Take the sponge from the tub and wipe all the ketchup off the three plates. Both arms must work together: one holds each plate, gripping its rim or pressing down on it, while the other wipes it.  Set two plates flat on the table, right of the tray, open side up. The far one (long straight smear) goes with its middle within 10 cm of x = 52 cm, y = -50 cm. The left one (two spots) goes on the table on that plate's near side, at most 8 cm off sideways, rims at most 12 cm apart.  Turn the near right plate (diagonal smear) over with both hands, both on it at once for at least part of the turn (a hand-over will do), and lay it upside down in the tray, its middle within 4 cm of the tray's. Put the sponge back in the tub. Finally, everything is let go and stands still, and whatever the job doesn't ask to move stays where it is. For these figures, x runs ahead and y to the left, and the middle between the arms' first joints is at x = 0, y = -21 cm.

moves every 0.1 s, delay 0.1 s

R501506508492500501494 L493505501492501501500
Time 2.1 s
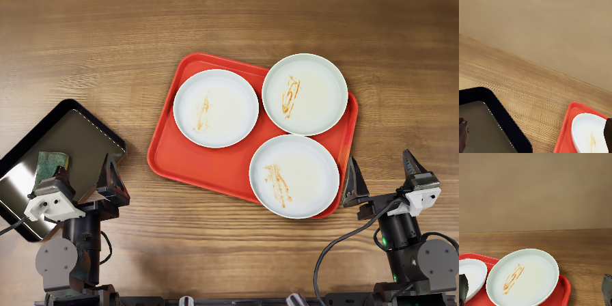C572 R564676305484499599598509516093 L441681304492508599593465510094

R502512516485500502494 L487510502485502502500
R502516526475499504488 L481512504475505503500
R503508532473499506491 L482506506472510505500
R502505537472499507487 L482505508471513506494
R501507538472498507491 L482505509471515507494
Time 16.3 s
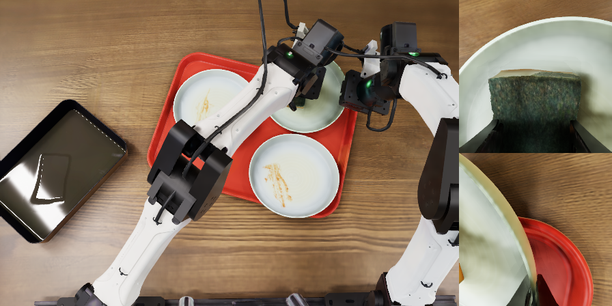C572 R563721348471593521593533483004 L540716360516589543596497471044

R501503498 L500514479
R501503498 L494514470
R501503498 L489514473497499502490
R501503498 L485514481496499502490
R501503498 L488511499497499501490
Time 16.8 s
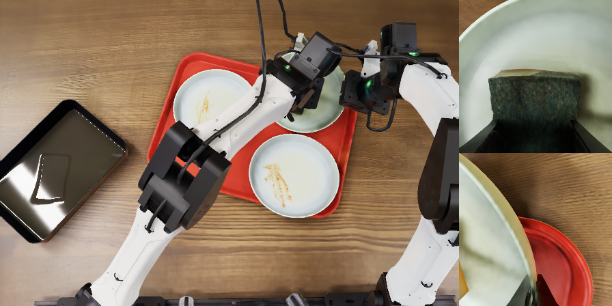C572 R563721348471593521593533484004 L539717356517587545595497470044

R501503498 L491508512497499501490
R501503498 L498498509
R501503498 L503489506
R501503498 L499472501
R501503498 L495454500
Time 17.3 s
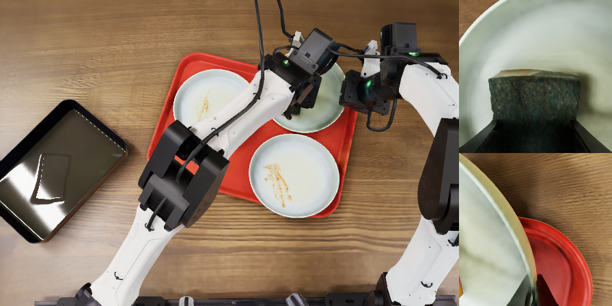C572 R563721348471593522593533484004 L537717355515590541595498470044

R501503498 L477449500502499498490
R501503498 L461444501502499497490
R501494502 L440451501501498499490
R502486506 L428465500499498500490
R503473513 L427481495496500501490
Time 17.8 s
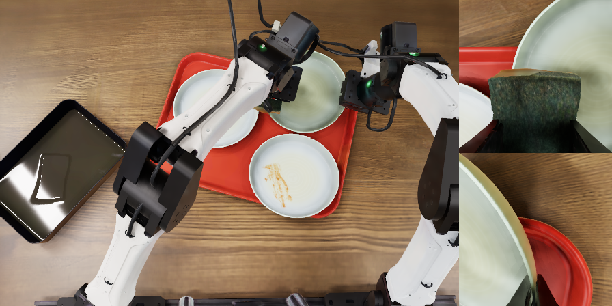C572 R563720348472594521593532484004 L522706353511592537596499473044

R501464519 L431488493495501502490
R496462523502501505497 L442488493496503501490
R491462525503501509497 L451485494498503500490
R485469521504501513497 L467483495500503499490
R480476518505500515497 L477484496500503499490
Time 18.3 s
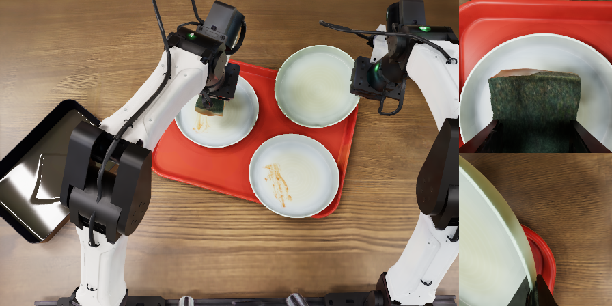C572 R570712350485598516597517483003 L494706351506596528597501476044

R477481514505500517497 L489485497501503499490
R476483512504500517497 L496486498502503498490
R476482512504500518497 L499485499503502498490
R476482512504500518497 L499485500503501498490
R476484510504500518497 L499484501504500498490
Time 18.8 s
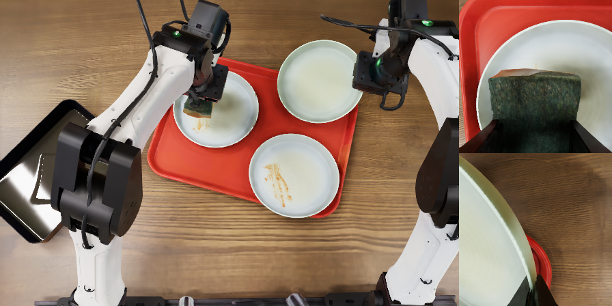C572 R571710352487598517597516483003 L490707350506596526596501474043

R476488506503499517497 L499484501504500498490
R476492503502499516497 L499486501503500498490
R478493502501499514497 L499492502
R482494502501498512497 L500498501
R485495501501498510497
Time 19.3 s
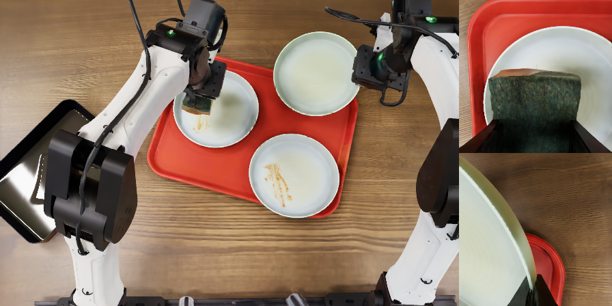C572 R569708354481596519596523482003 L490702350508596529596500474043

R488497500501498508497
R491499499500499505497
R495499499500499503497
R498500499
hold
